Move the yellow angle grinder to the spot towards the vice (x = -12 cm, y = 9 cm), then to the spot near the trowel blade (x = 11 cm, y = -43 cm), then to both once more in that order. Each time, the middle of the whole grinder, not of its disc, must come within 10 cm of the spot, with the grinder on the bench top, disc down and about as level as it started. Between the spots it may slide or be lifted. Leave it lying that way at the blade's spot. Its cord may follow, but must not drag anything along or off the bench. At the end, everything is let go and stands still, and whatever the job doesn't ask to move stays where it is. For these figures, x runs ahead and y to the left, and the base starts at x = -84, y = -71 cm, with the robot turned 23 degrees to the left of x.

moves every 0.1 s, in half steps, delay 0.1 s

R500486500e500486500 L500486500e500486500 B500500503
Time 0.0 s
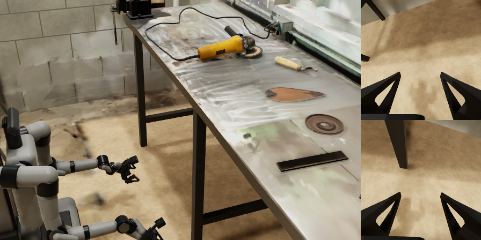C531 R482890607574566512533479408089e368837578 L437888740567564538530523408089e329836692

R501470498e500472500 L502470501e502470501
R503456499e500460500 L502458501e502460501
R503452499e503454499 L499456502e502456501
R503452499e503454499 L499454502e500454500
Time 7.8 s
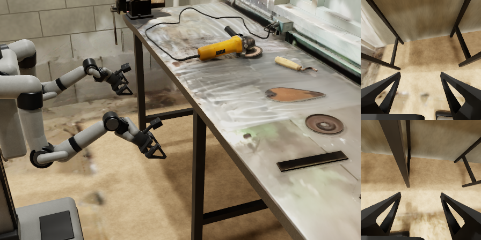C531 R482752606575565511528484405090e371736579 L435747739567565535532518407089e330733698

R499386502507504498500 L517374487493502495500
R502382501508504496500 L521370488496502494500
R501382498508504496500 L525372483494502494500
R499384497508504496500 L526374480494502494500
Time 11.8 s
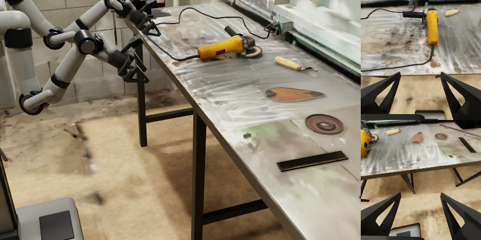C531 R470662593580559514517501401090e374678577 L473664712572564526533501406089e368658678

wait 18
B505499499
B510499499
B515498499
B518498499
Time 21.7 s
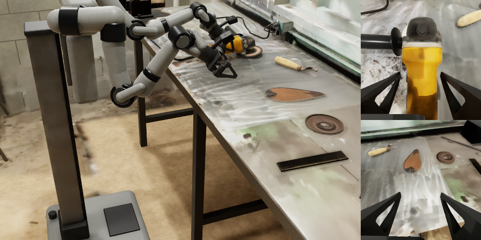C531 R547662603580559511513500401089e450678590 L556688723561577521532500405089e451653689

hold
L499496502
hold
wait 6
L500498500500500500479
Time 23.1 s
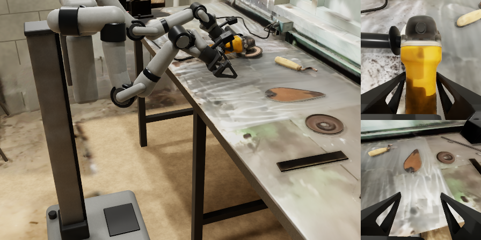C531 R547662603580559511513500401089e450678590 L556688723561577520532500405067e451654689

hold
hold
L500498500500500500460
L500498500500500500460
L499498502500500500460
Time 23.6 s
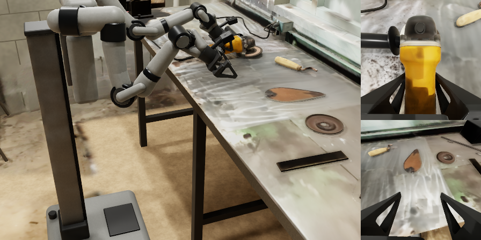C531 R547662603580559511513500401089e450678590 L556688723561577520532499405058e451654689

L499498502500500500460
L500498500500500500460
L500478500
L499458502
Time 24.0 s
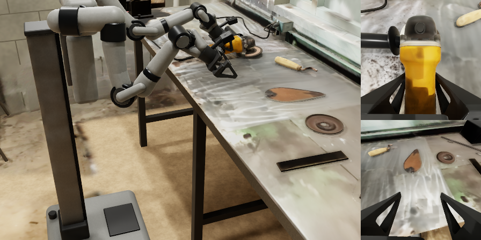C531 R547662603580559511513500401089e450678590 L556688723561577520532499405059e451654689

L499450502
L506438502
L513438504502500492490
L517440506503500490490
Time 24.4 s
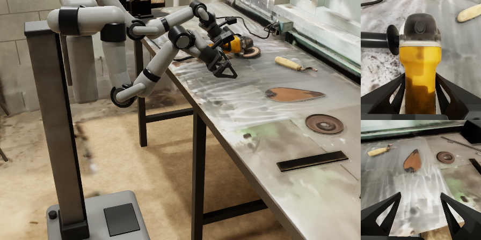C531 R547662603580559511513500401089e450678590 L554688722557580518532499405059e451653689

L521442507504500489490
L521442507506500489490
L522442505506500489490
L522442505506500489490
L520444504506500489490
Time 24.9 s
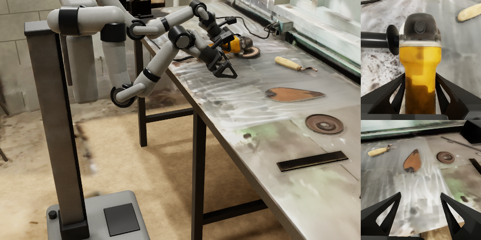C531 R547662603580559511513500401089e450678590 L553688722557580518532498405059e452653689

L520448502506502489490
L516458501503502490490
L511474499
L504490499
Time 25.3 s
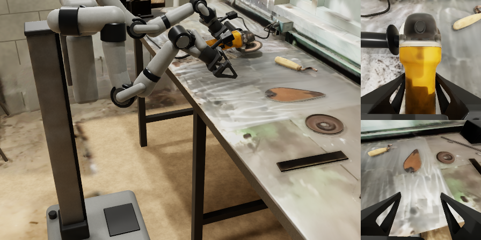C531 R547662603580559511513500401089e450678590 L555682723560578519532499405059e452652690

hold
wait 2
L491494514
L484486529
L466482560
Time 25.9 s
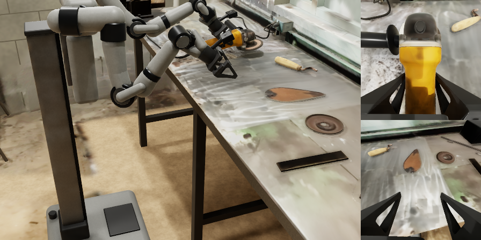C531 R547662603580559511513500401089e450678590 L555680723561577518531498405059e451652691

L450484583503500503490
L435486611
L425490631503500505490
L417500642
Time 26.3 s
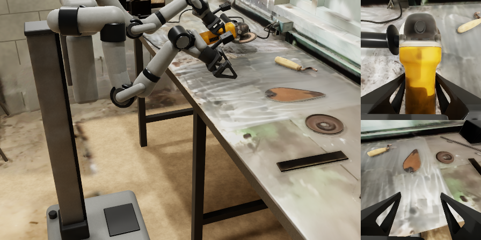C531 R547662602580559510513500401089e449678590 L548676737563576517527498404059e446654702

L414504647501498504490
L416498647
L417494648502498501490
L417494648
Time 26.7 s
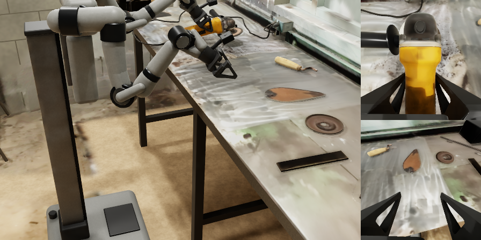C531 R547662602580559510513500401089e449678590 L534677760562577514525498403059e435654719

L416494652502498501490
L415496649
L412496646501494503490
L424490627502494501490
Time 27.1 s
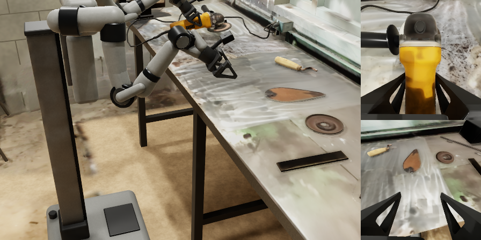C531 R547662602580559510513500401089e449678590 L522678782562578512521498402059e425649731

L436484610503494499490
L453478582503492499490
L464472566501492496490
L476468549501492496490
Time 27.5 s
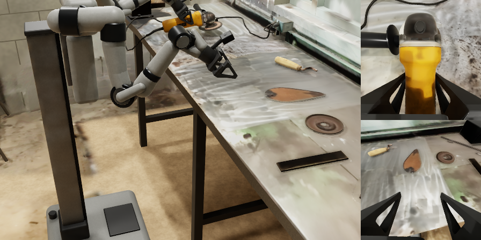C531 R547662603580559511513500401089e450678590 L513681796561578512521499402058e419645736

L478468541501492496490e489476513
L480470536503492497490e490480511
L478474537504492499490
L476474541504490499490
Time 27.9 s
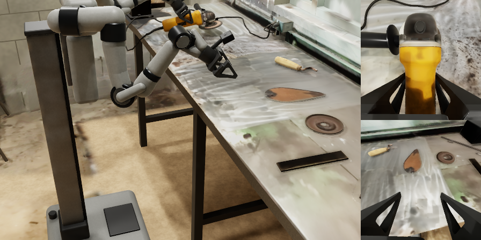C531 R547662603580559511513500401089e450678590 L513680796562578510519497402058e419643738

L478474541503490499490
L481476534503492499490
L487484521
L496494505
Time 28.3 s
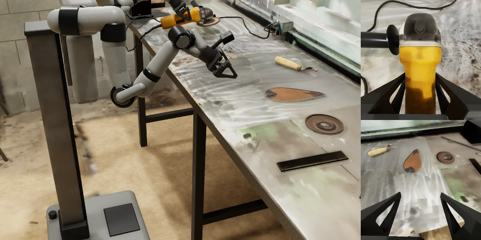C531 R547662603580559511513500401089e450678590 L510677801562577513523499403058e418642738

L503498497
L503498497
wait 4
L500520500
L498536499
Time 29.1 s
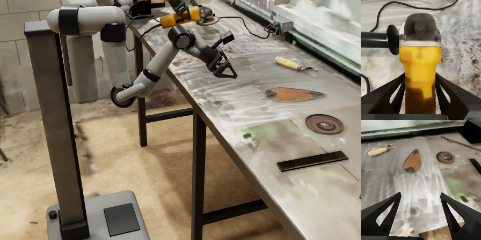C531 R547662603580559511513500401089e450678590 L510677801562577514523499403058e418642738

L498546499
L492550499
L491542503
L494530504
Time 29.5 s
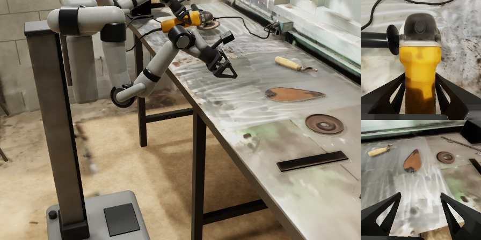C531 R547662603580559511513500401089e450678590 L510683801562577513523498403058e418645737

L496516505
L496510505
L496512505
L497518503
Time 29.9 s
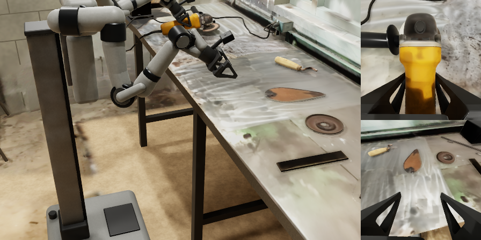C531 R547662603580559511513500401089e450678590 L510686801562577513523499403058e418646737

L495522503
L495522503
L493522502
L493520502
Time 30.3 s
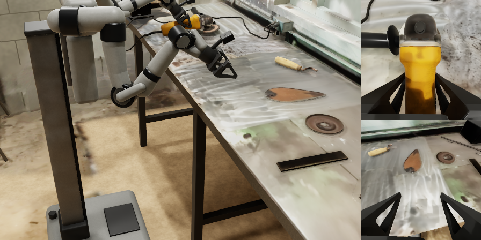C531 R547662603580559511513500401089e450678590 L511687801563577513522499403059e419646736

L493516502
L493514502
L493514502
L493514502
L493514502
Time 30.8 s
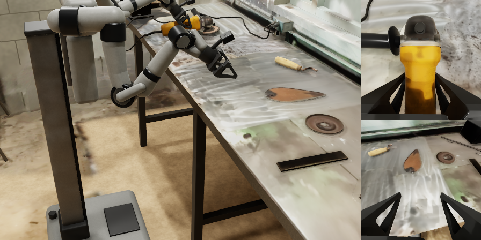C531 R547662603580559511513500401089e450678590 L511688801563577513523499403059e419646736

L491514501
L491512501
L493492502
L491472501
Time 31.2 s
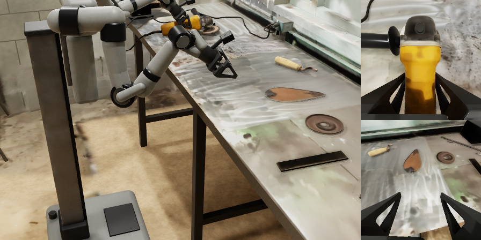C531 R547662603580559511513500401089e450678590 L511688801563577514523499403059e419646736

L493454502
L499438502
L516440484
L526446466502506494490
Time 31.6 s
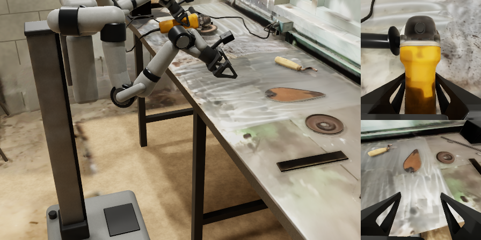C531 R547662603580559511513500401089e450678590 L508684802560579515525499403059e418645737

L538460434499508496490
L540476416501508498490
L548486389498510499490
L555490369496512499490
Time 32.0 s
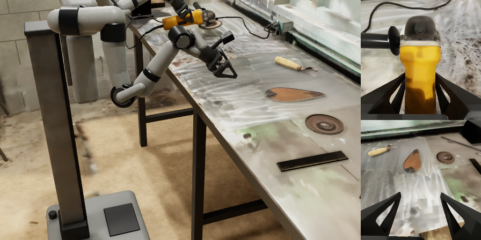C531 R547662603580559511513500401089e450678590 L514678791562578514522500402059e419647736

L559488362496512499490
L559488363499512497490
L556488365499512497490
L552490364499512497490
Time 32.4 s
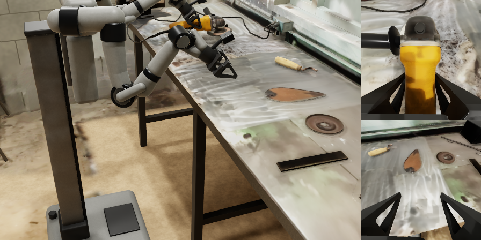C531 R547662603580559511513500401089e450678590 L524677766562578508515499401058e424654729

L551492363501510498490
L552492359499512497490
L553490355497514497490
L552486353497514497490
